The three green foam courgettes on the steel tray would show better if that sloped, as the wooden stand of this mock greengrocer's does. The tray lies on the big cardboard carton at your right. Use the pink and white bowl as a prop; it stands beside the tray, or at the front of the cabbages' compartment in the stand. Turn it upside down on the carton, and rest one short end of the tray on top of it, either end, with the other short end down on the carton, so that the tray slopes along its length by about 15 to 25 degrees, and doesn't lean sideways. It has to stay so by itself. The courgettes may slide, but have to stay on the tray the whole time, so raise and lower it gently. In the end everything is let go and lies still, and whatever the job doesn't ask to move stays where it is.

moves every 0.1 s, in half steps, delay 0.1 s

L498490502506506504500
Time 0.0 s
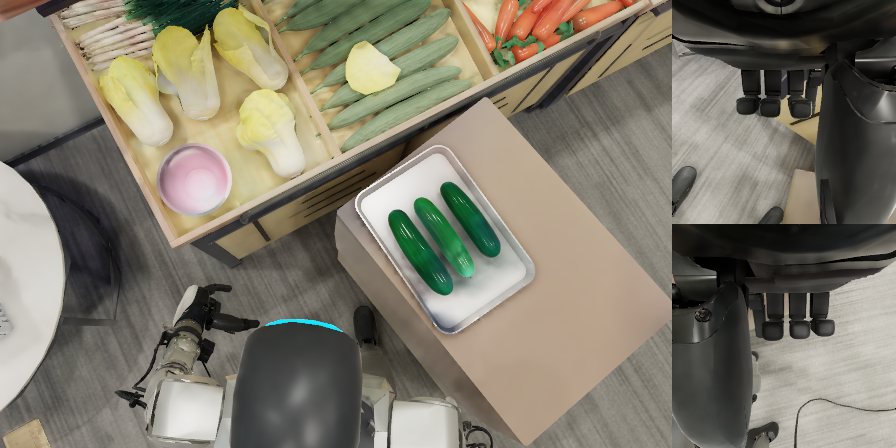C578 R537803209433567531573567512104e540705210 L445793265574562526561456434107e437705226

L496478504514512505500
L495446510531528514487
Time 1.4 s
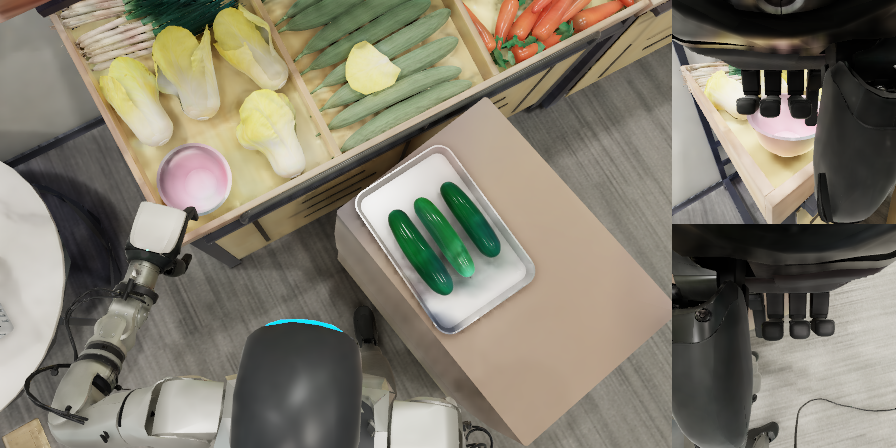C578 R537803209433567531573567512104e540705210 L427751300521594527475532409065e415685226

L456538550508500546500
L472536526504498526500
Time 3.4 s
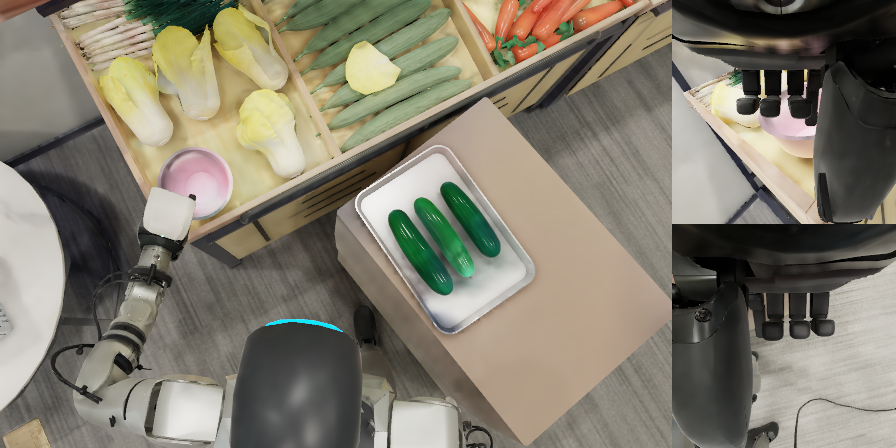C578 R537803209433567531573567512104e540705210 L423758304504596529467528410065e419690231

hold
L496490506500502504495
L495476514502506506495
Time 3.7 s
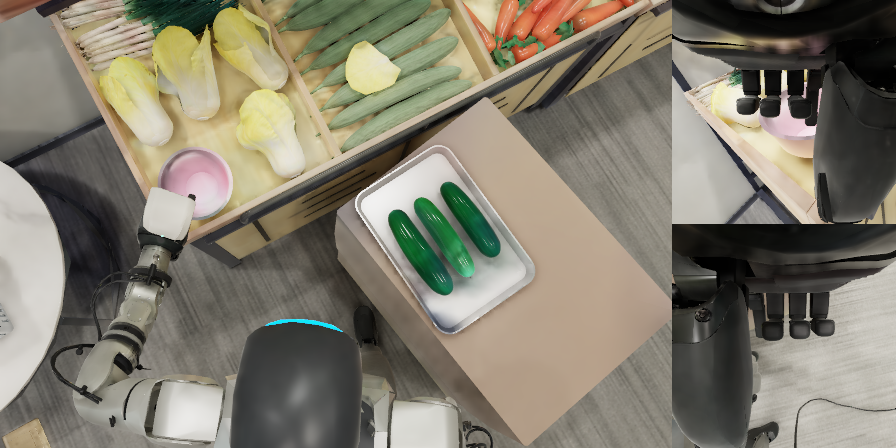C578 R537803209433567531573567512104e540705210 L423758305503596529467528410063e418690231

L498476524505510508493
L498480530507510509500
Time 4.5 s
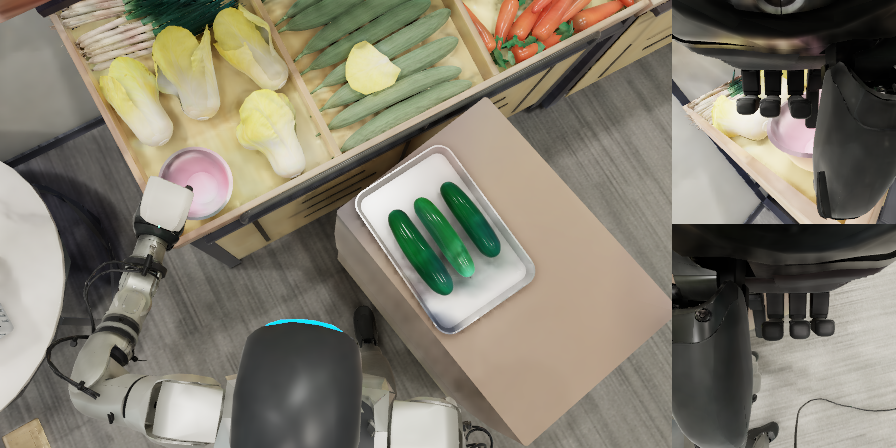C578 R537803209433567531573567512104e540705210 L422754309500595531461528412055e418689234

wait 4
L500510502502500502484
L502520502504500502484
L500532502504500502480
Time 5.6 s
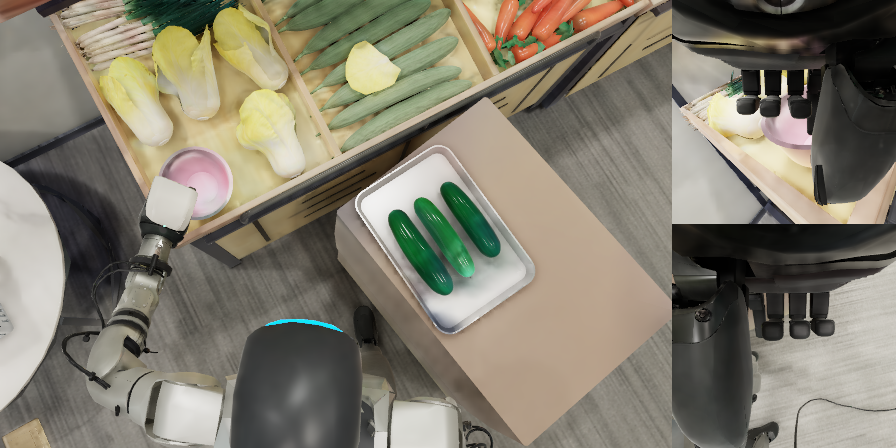C578 R537803209433567531573567512104e540705210 L422761312499594534460530414016e422693238

L494534494496500500495
L500522494496502500489
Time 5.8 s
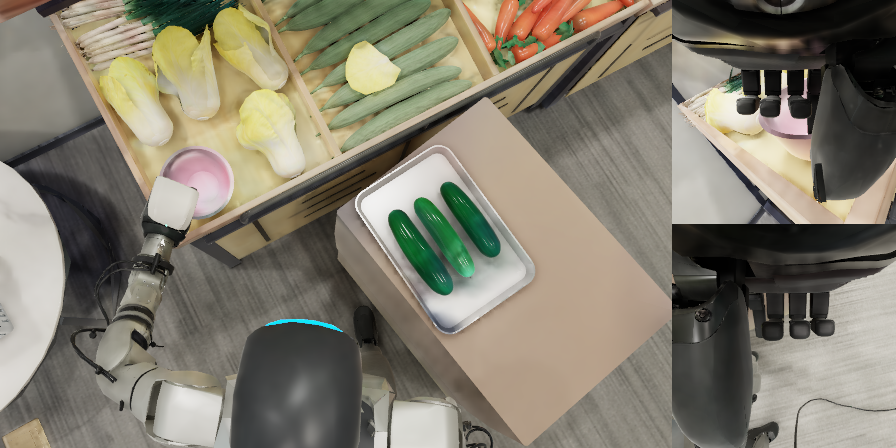C578 R537803209433567531573567512104e540705210 L421763312499594533460530413010e424695240

L504514494498500500492
L504506494
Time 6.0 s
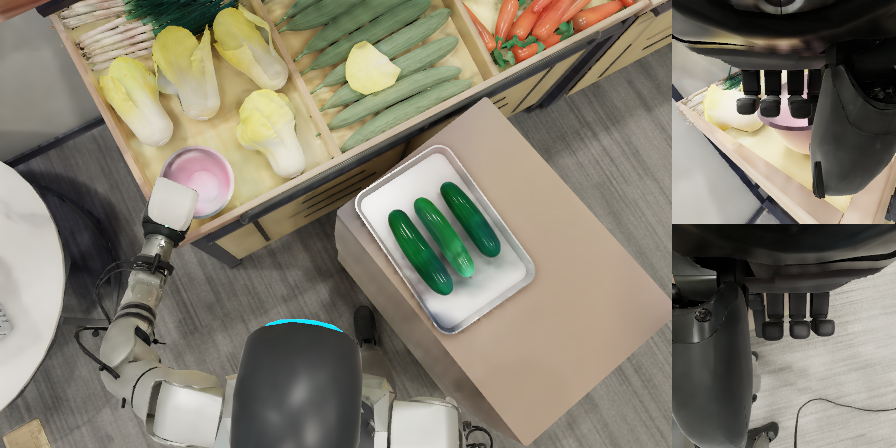C578 R537803209433567531573567512104e540705210 L421764312499594533460530413004e425695240

L506506496
L506506496
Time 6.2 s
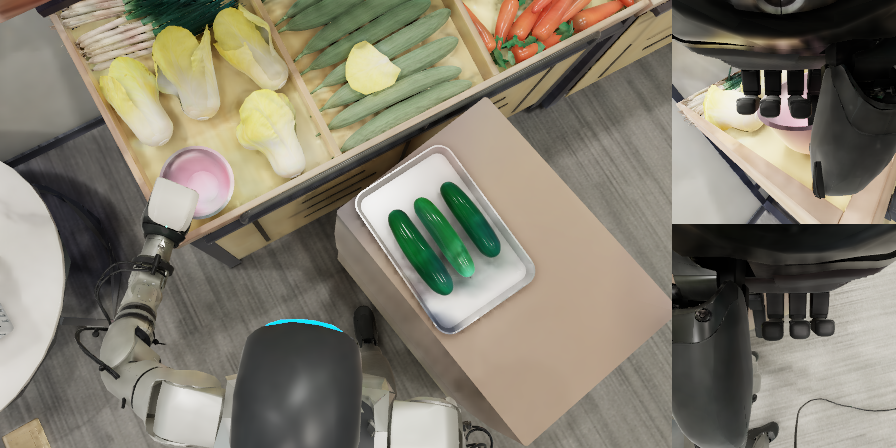C578 R537803209433567531573567512104e540705210 L421764312499594533460530413004e425695240

R502490498508500501500 L506498496
R504478498518498503500 L506488494
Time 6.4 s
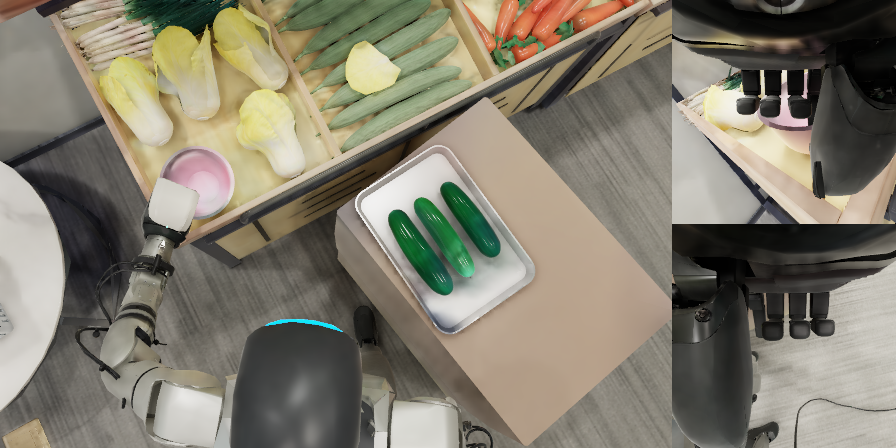C578 R537802209433567531573567512104e540705208 L421764312498594533460530413004e424695240

R508440501540492501495 L506462494
R516410505556488498495 L504436498
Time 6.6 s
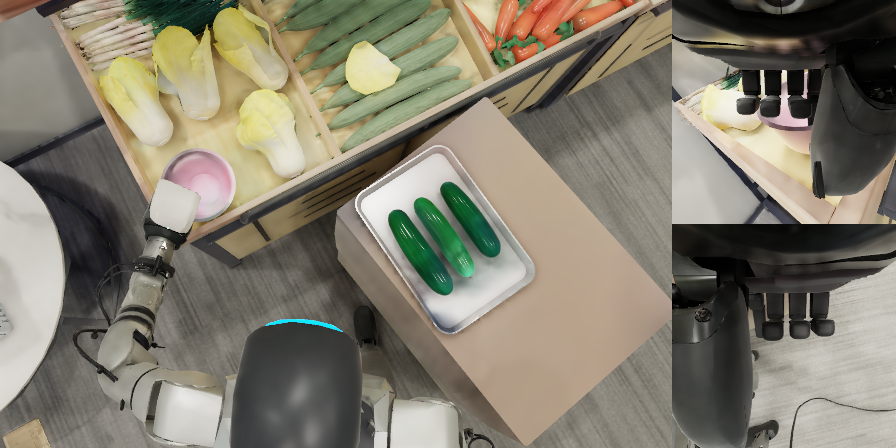C578 R538799205432565535572567518104e541701201 L422763309498595531459527413004e422693237

R520380522565484491494 L512400503509512489500
R513368537567482489495 L524380502516528479500
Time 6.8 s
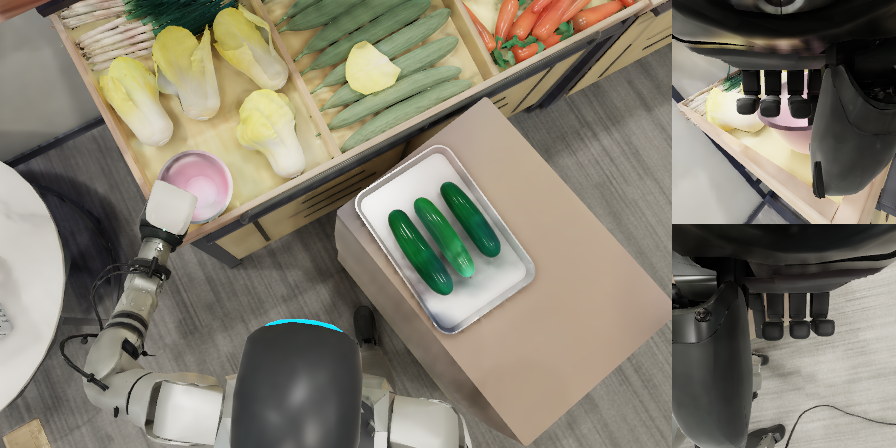C578 R540789203432560542573561531100e543694192 L421757308499595531458528414004e418689234

R515360543563478483494 L562378497514546471500
R518360545557478481500 L600386492509558467500
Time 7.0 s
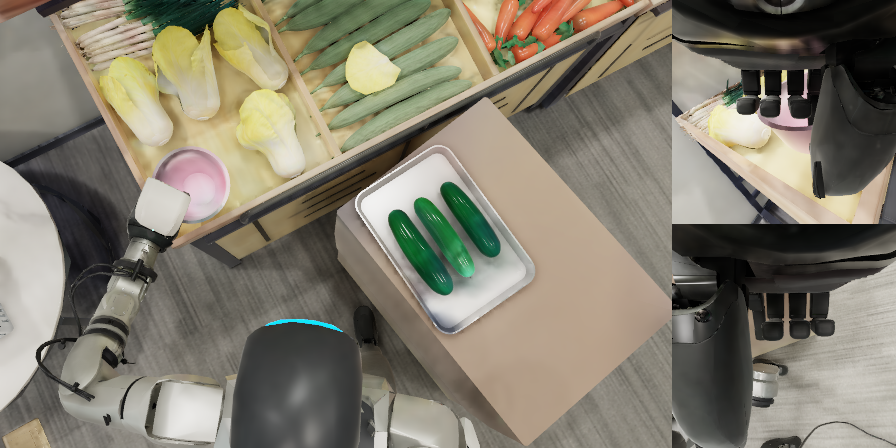C578 R541781204432557546573554542096e544688187 L422749307505594533452531418004e415684233

R524360546550478478494 L633412485499564468500
R528360550548478476500 L640436475492564473500
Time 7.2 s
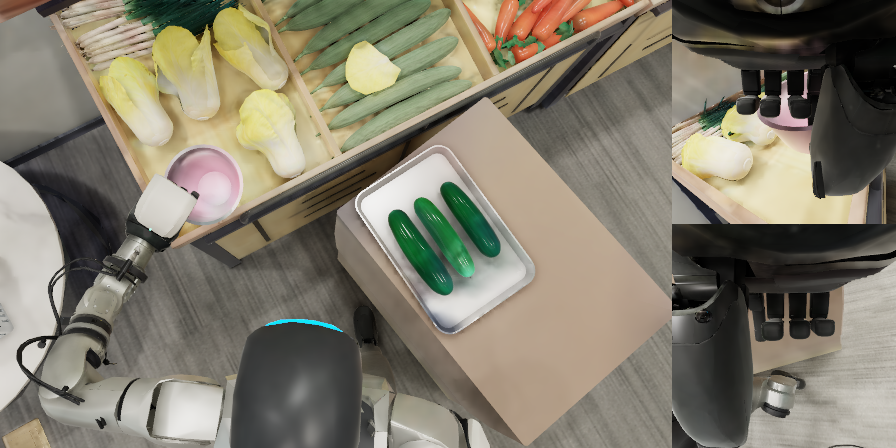C578 R543766206432554550573540556089e546678182 L433739306522593530437537432004e413678234

R534362551544476470494 L648458468486562479500
R536362553540472469500 L647474458485562485500
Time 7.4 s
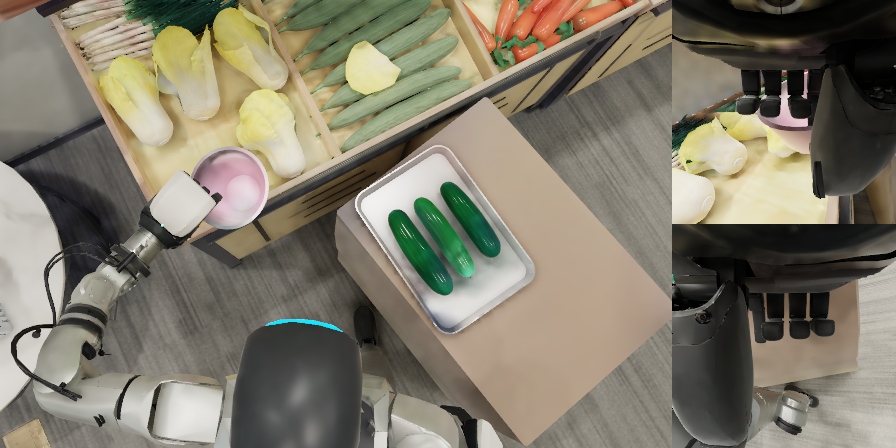C578 R546755208433553552572527564084e547669180 L447735304534591522428540443004e413676237

R541364559537466463494 L645484454485562491500
R541366565535462461500 L645490450485562493500
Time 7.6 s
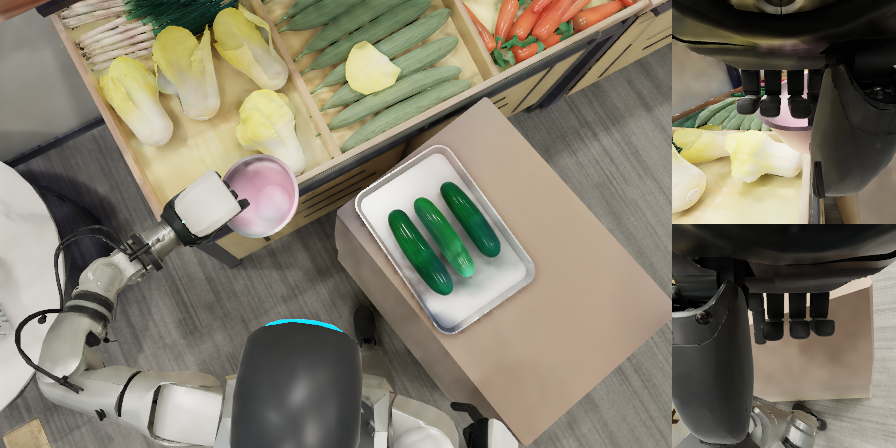C578 R549743211434555551567514573080e548661179 L459733301539591512420540456004e414677241

R540368571533456457500 L645490450488562499500
R538370577530452453500 L641490451492562503500
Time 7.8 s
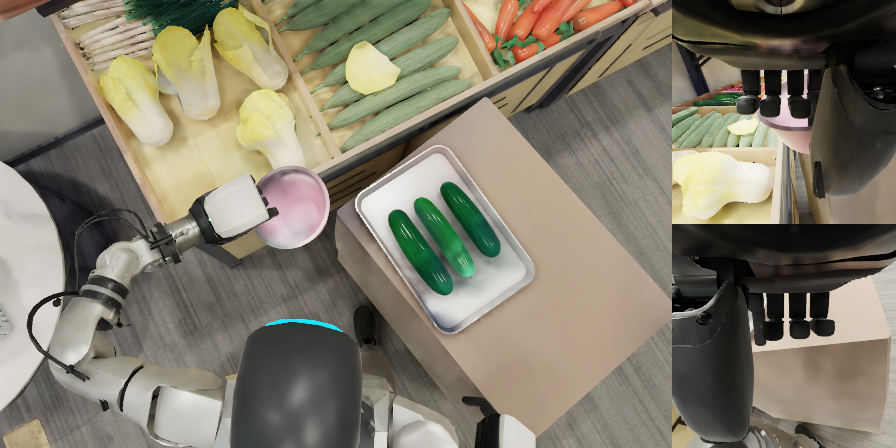C578 R552732215435559547559501581077e548652180 L472732298541591502413539471004e417680247

R533374590530444449500 L640488445496564506500
R528380598530438445500 L640486439498566506500
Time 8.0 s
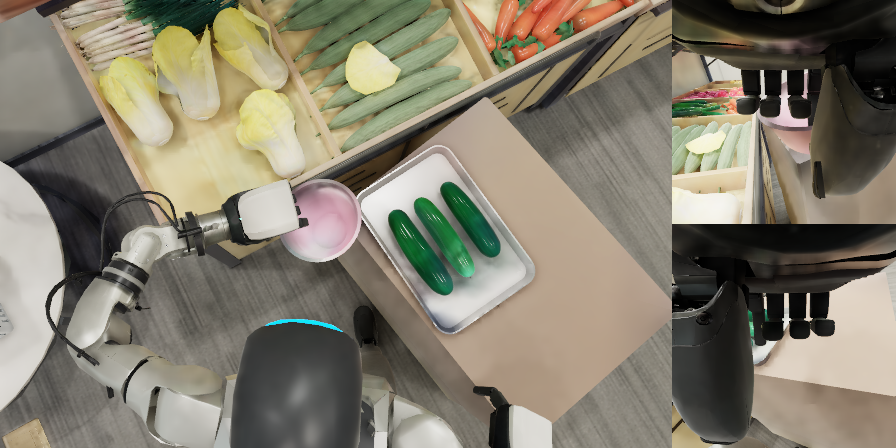C578 R555722221437565542546488588077e548645182 L485731294538592493408538489004e422682253

R514392605527430442500 L632482441503564510500
R503404608525428440500 L635480435503564510500
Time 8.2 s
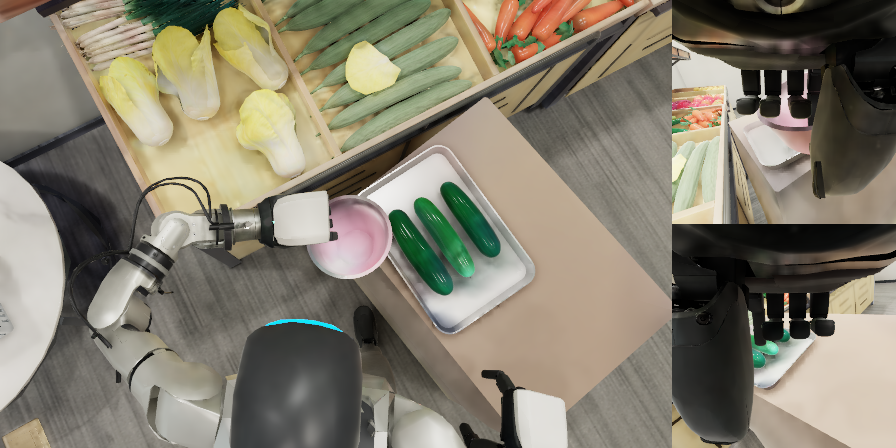C578 R556713228440572534525477594077e547639184 L497730289534593488407535508004e429683260

R488428605521426440500 L629478432507562511500
R478446600517426440500 L627476430509560513500
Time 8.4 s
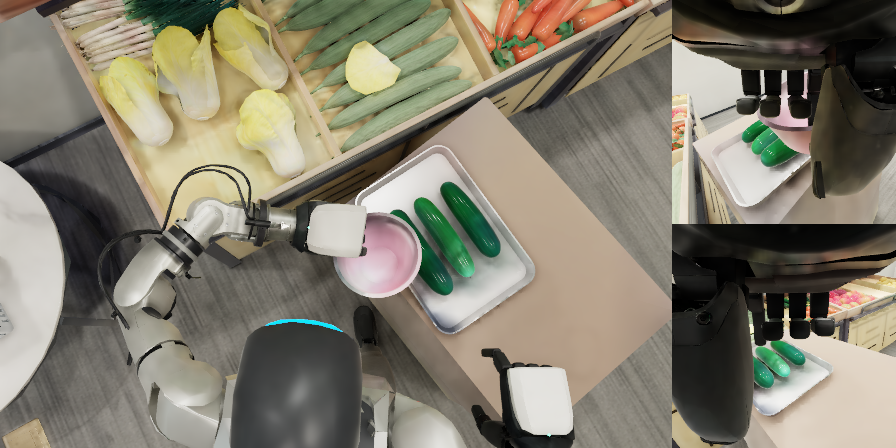C578 R556707237446580526500469595077e546636185 L509728284527595484409530527004e438683267

R474480580508430443500 L607472437513550511500
R475500566502434448500 L588478443513540511500
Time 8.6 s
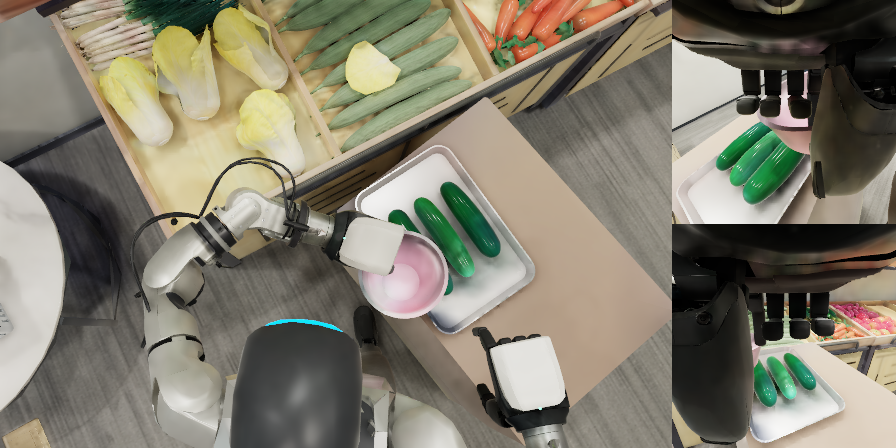C578 R553705243455587517475469592077e547635186 L519727279519597486414524544004e447681271

R483522543497450458500 L559480461508526505500
R490532531495464468500 L548478470506518500500
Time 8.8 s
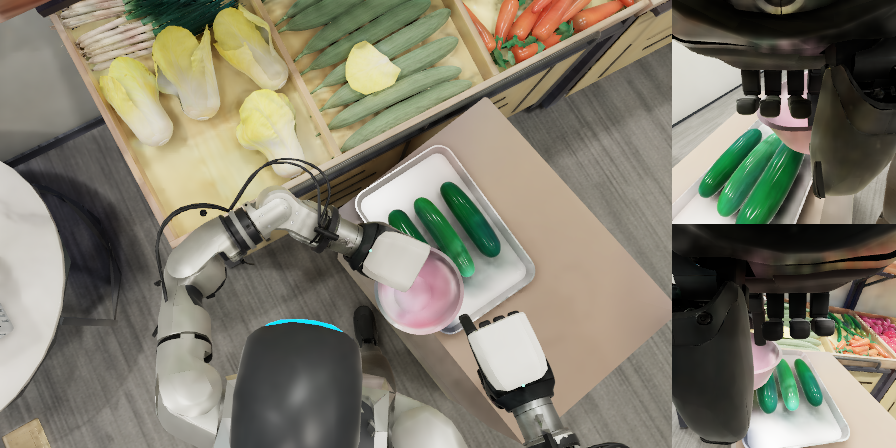C578 R551707247464593508456475586077e550636187 L524726276514598489417518553004e453680273

R497528518498482480500 L527482482502510498500
R499522512501494490500 L517484489500504496500
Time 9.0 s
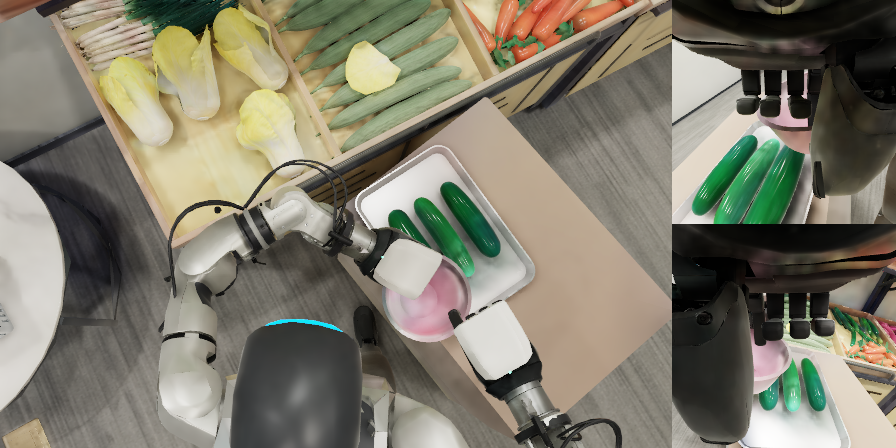C578 R550711249470595504448480583077e552638188 L526726274513599490419516556004e456679273

R501508508 L515482493498502494500
R499500508 L515482493498502494500
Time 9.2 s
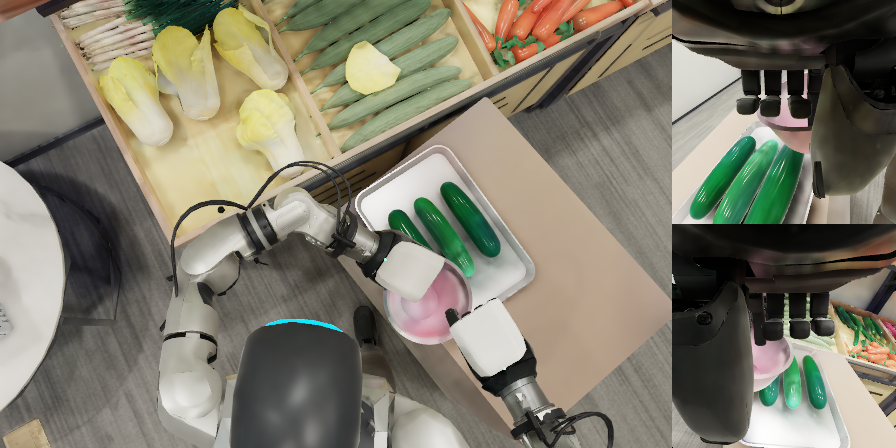C578 R551713248471596504449481584077e553639188 L526726275512599490419516556004e456679274

R499494510 L515482493498502494500
R497492510506496498500 L515482491498502494500
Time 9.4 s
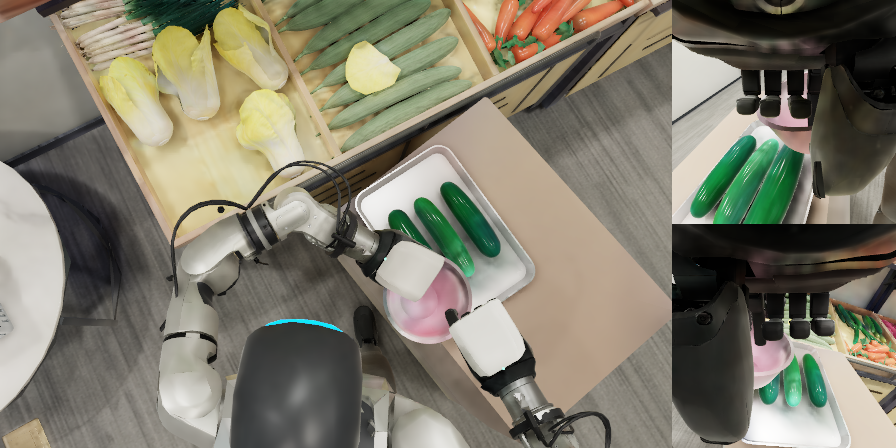C578 R551713248471596504449481584077e553639188 L526726275512599490419515556004e456679274

R497490510506496498500 L513484491496502494500
R497490510 L510486495498500494500
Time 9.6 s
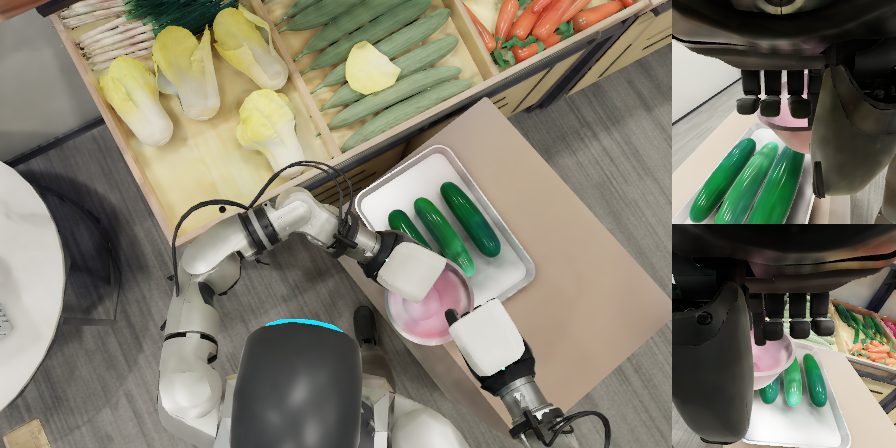C578 R551713248471596504448481583077e553639188 L527725274513599489419517557004e457679274

R499490510 L506492498
R500494506 L504494498
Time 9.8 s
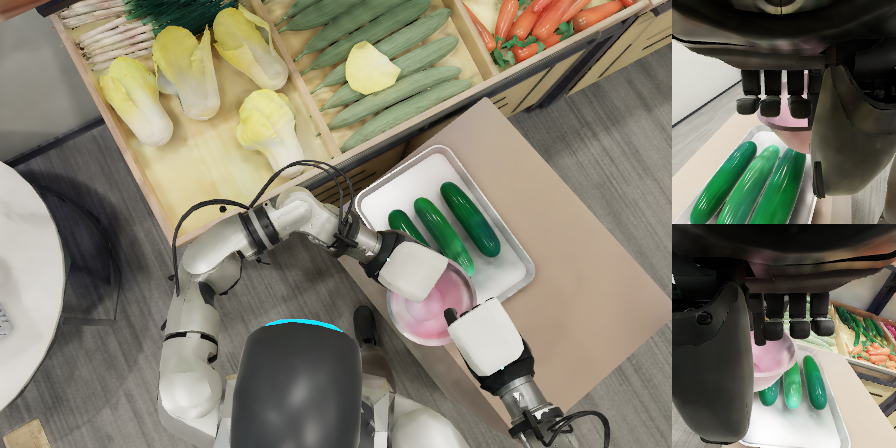C578 R550712249472596505447480583077e553639188 L528724274515598489420518557004e457679274

R500496504
hold
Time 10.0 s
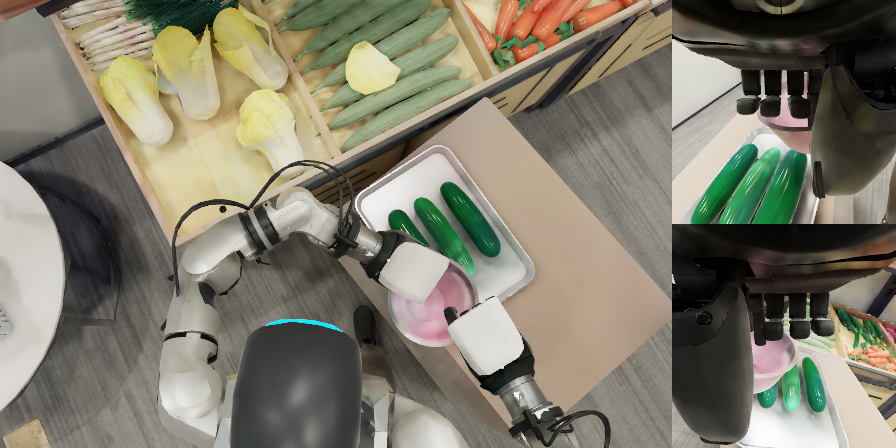C578 R550712249472596505447480582077e553639188 L528724274515598489420519557004e457679274

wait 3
R494518502498502502494
R490538503498500502494
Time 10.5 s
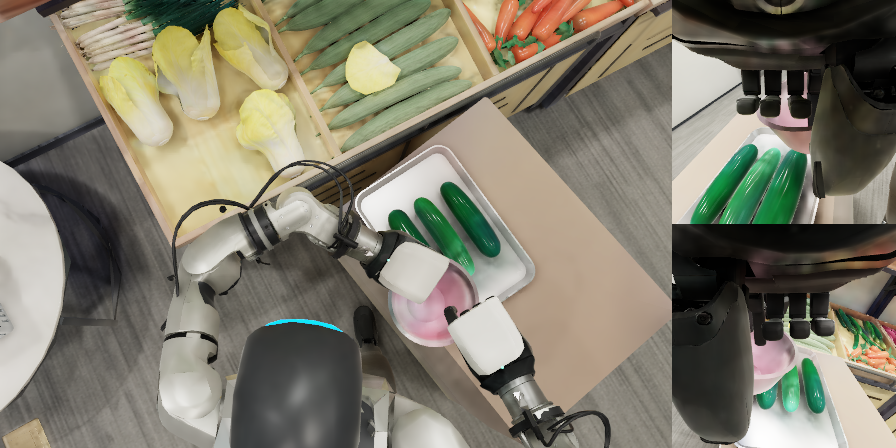C578 R550712250472596506447479582074e553640188 L528724274515598489420519556004e457679274

R486556501496500504481
R488564495492500503484
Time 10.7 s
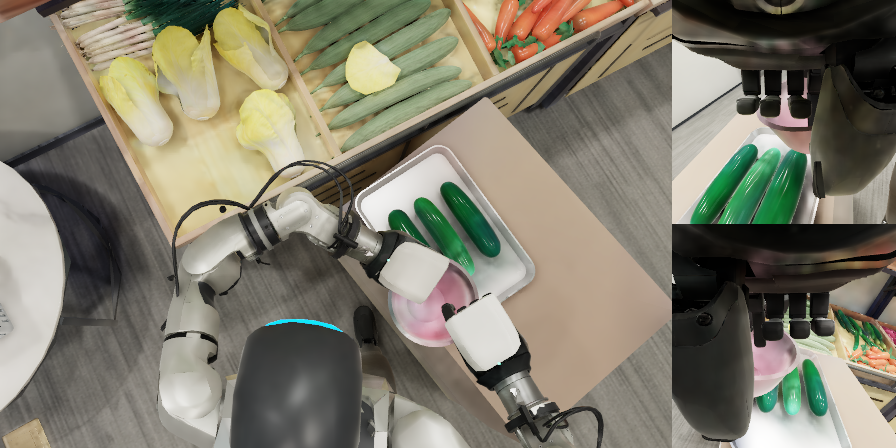C578 R548716251470595507447477582059e556643189 L528724274515598489420519556004e457679274

R493556491492502501467
R497544488492502499474
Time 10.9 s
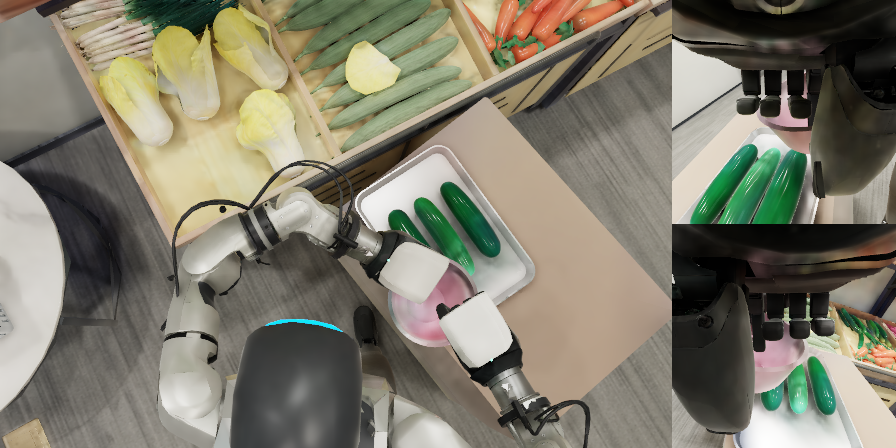C578 R548720252469595506448478583034e558646189 L528724274515598489420519556004e457679274

R499528490494500498478
R499518492496498498489
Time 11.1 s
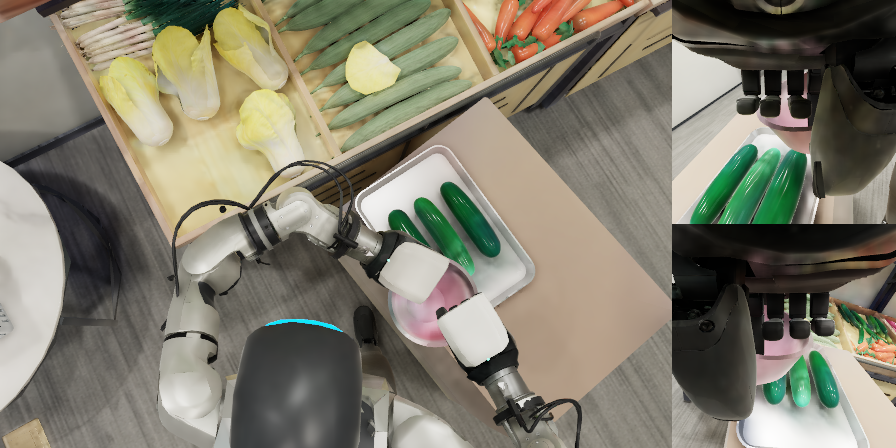C578 R548723251469595505449479583015e558647189 L528724274515598489420519557004e457679274

R500510494498498498488
R498506494498498498494
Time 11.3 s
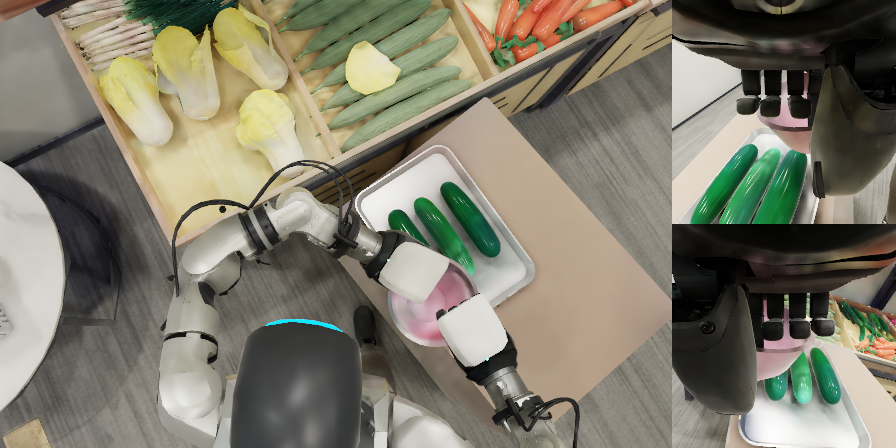C578 R548724251469595505449479584006e559648190 L528724274515598489420519556004e457679274

R498504496
R498504496
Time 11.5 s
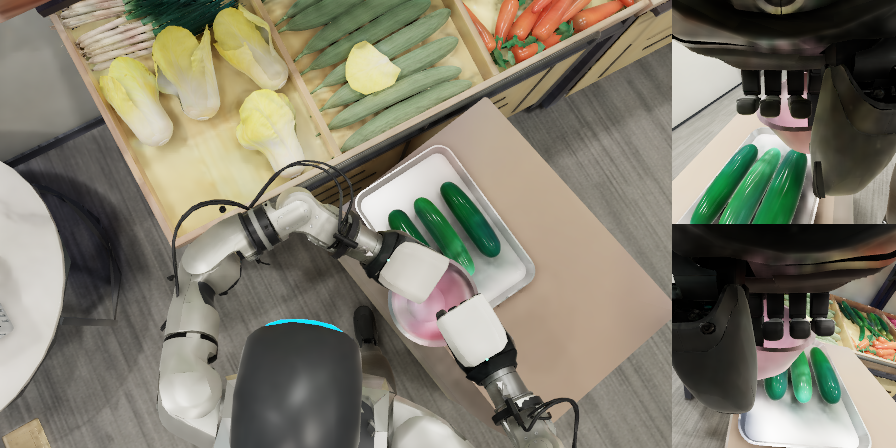C578 R548724251469595505449479583006e559648190 L528724274515598489420519556004e457679274

R498504496
R498504496 L500502500500500500514
R498504496 L500500500500500500513
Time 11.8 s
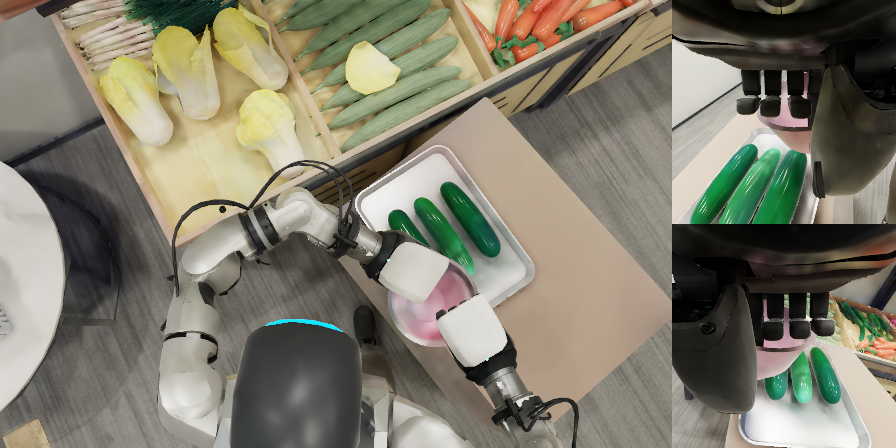C578 R548724251470595505449480583006e559648190 L528724273515598489420519556004e457679274

R498502498 L500500500500500500507
hold
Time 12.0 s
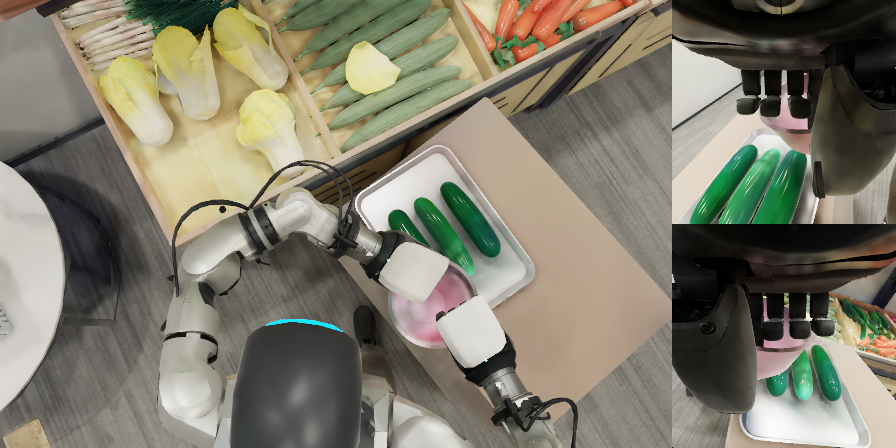C578 R548725250471596503448481584006e559648190 L528724273515598489420519556007e457679274

R498496502
R498496502
R498498502 L498490502500500502524
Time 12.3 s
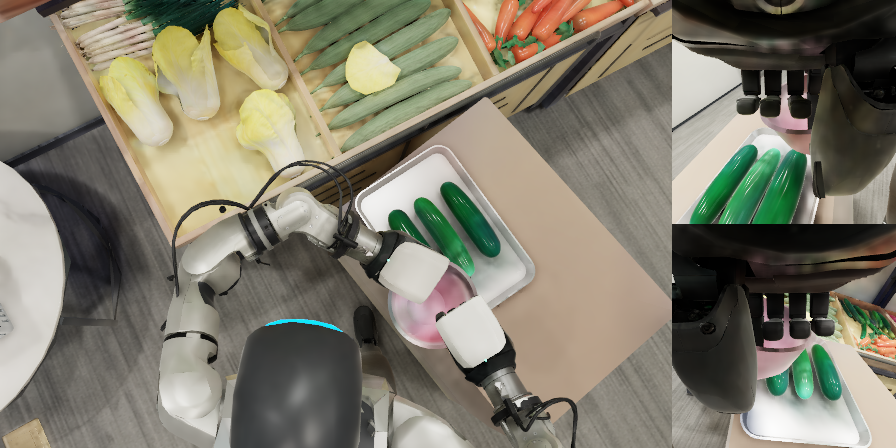C578 R548725250471596503448481583006e559648190 L528724273515598489420519556007e457679274

R498498502 L496478502500500502524
L494452504500502500530
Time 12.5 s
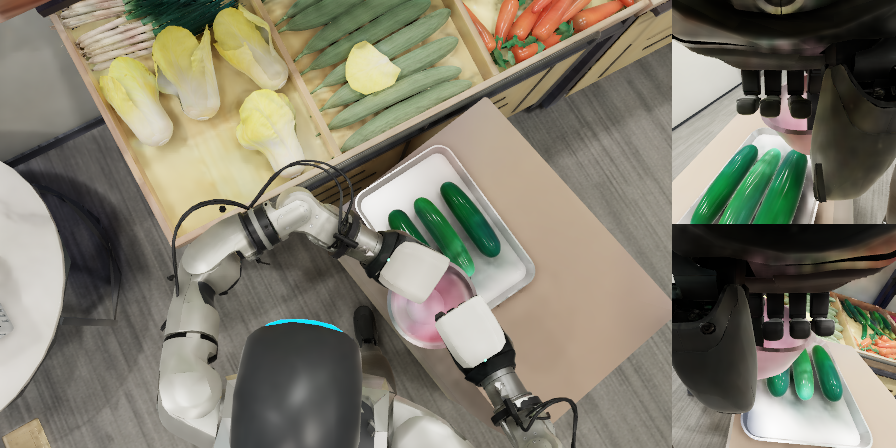C578 R548724250470595503448481583006e559648190 L528722274515598489419518556026e457678274

L494432504500500500521
R508500495 L479438514496492496511
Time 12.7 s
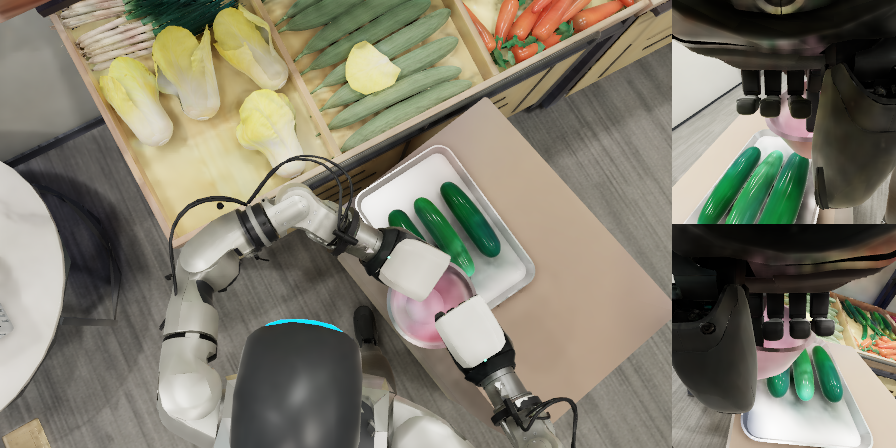C578 R548724250470595503448481583006e559648190 L527717275514598490419518556042e456675275

R517500491 L465452519492482495500
R523500486497514508499 L441474535483456487500
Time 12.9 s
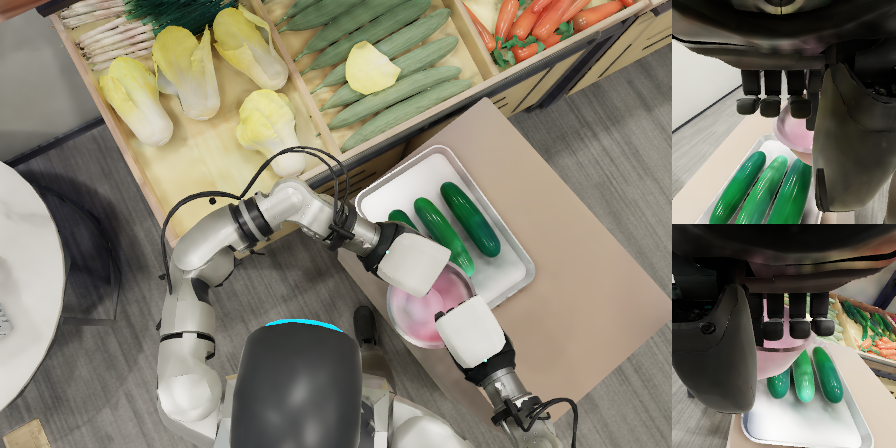C578 R548724250469595504448480583006e559648190 L524713277516598488417520552043e452674275

R525502486493530517499 L429486542474434482500
R525500492493552535499 L423502546471420482500
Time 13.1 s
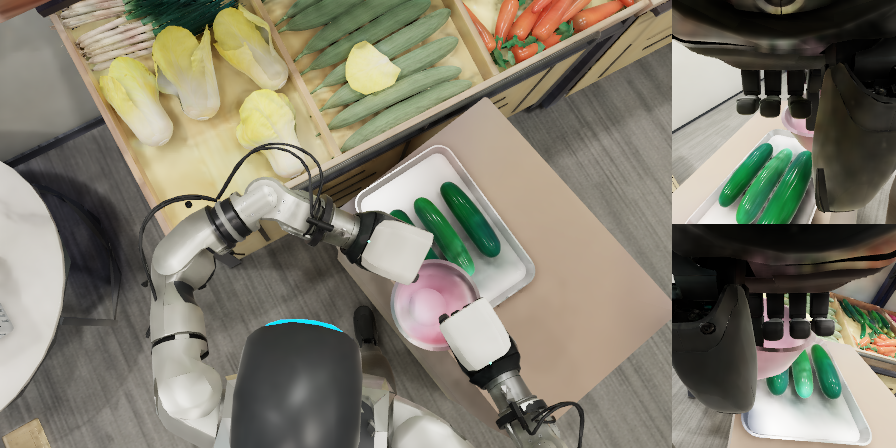C578 R550724249466594504454479586006e558648189 L517713280522596484409527533043e442677271

R530502496492568545499 L433502543474420480500
R538502499492576553499 L444500547476418476500
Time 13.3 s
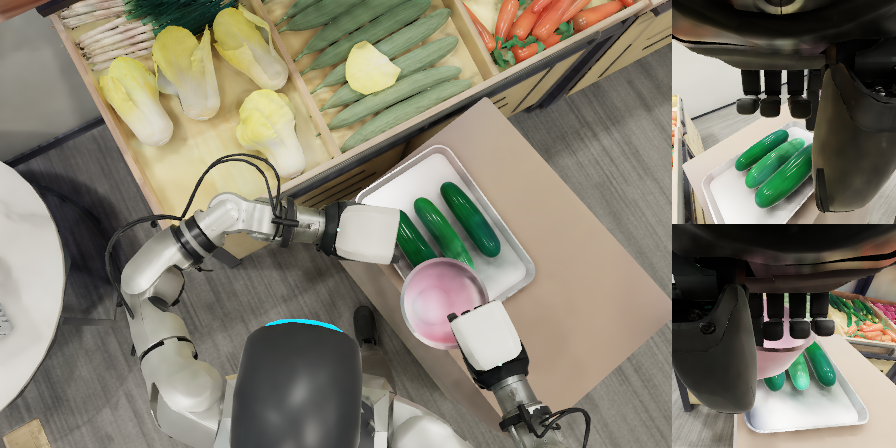C578 R552724249455589510473476593006e558648189 L510715283532593482406533506043e432681264

R544502502492578555499 L440510547476416480500
R550502504494576557499 L444508551478416478500
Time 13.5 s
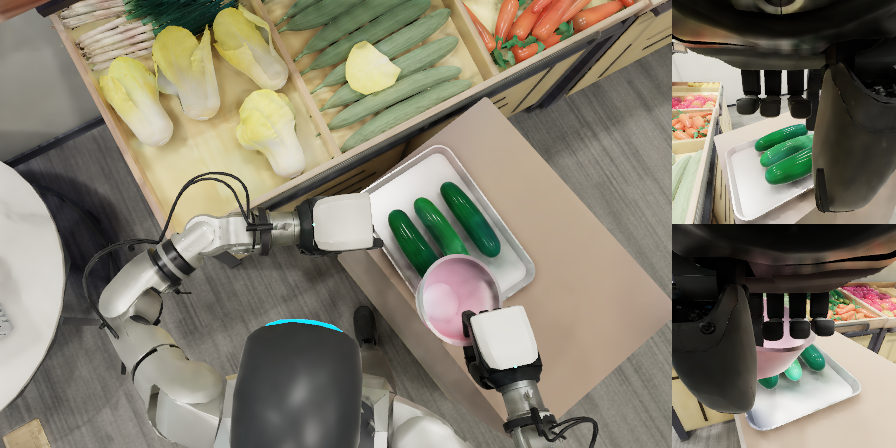C578 R555724250445581520499476597006e558649188 L504717287542589483410538479043e426684256

R555502508497574560499 L442510551478416480500
R557500508501570562499 L442514553478416480500
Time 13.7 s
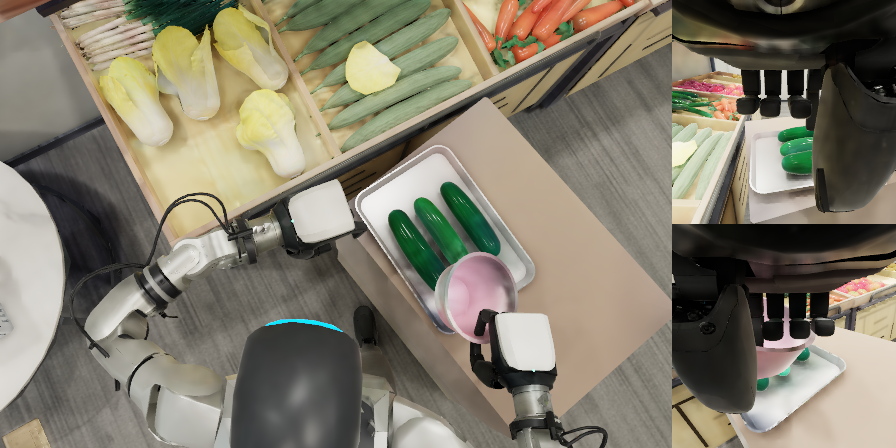C578 R559724250438571533525478594006e559651189 L499719290551585487421540453043e422686249

R559500505505568564499 L438518553478414482500
R558500503507566568499 L445518542483426485500
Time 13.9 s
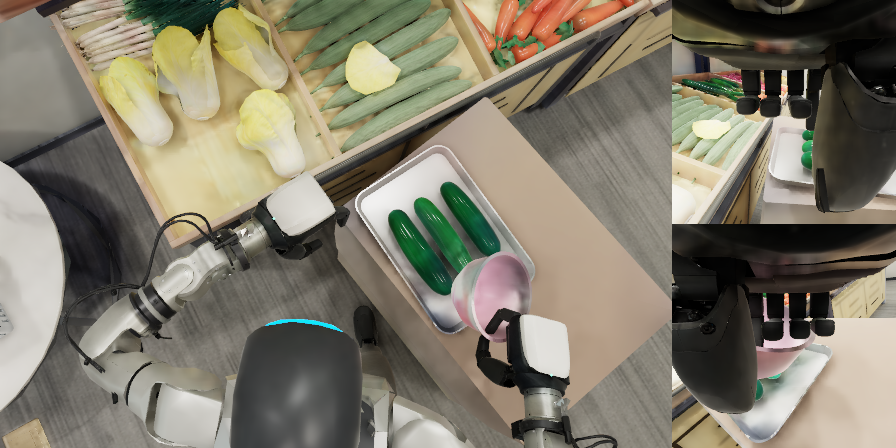C578 R564724252433558547547484587006e559654189 L494721294559581494439539431043e420689243

R558500501512562569499 L453516538485438489500
R560498499514560571499 L468508527494458494500
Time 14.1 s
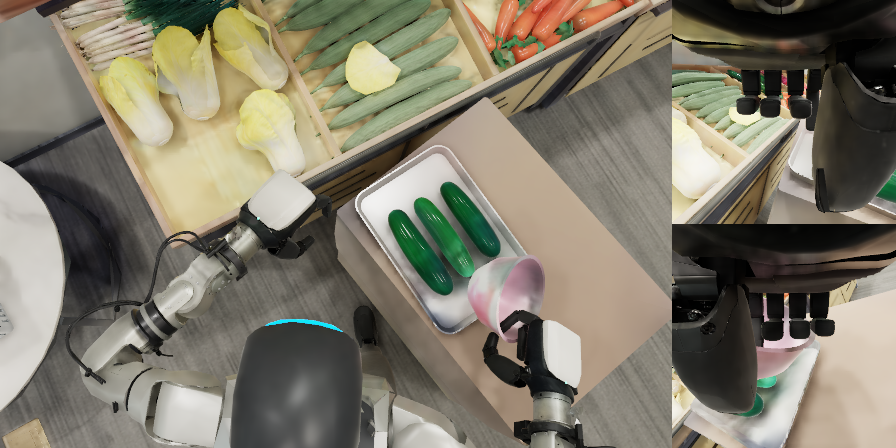C578 R568724253433542561565493576006e560657189 L490723297563577501456536418043e421691239

R558496497518556571499 L475506516498474498500e512520479
R560498493520554573499 L487504507502488502500
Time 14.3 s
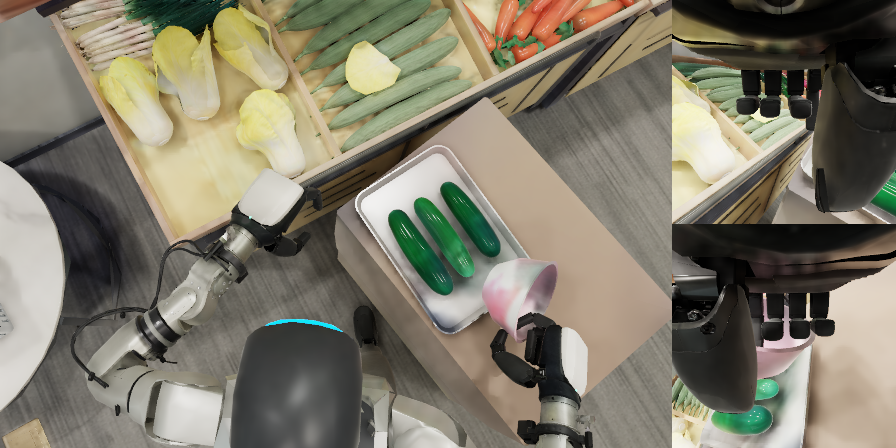C578 R572724253437524574577505564006e560662189 L488724298565576505466535413043e422693237

R558496491524550572499 L494502500502496504500
R559498487526548574499 L496502500504500506500
